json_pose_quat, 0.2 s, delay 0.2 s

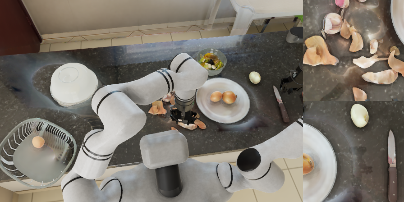R 272 -478 163, 0 -1 -100, -12 -99 1, 20. L 235 -96 100, 6 -9 -99, -31 -95 7, 36. Camera -137 69 883, 52 -7 -85, -13 -99 0
{"right": {"position": [0.272, -0.478, 0.163], "rotation": [0.003, 0.998, -0.062, -0.002], "gripper": 0.020}, "left": {"position": [0.235, -0.096, 0.100], "rotation": [0.039, 0.986, -0.155, 0.037], "gripper": 0.036}}

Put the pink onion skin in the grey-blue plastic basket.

{"right": {"position": [0.273, -0.478, 0.163]}, "left": {"position": [0.224, -0.082, 0.101], "rotation": [0.018, 0.992, -0.126, 0.017]}}
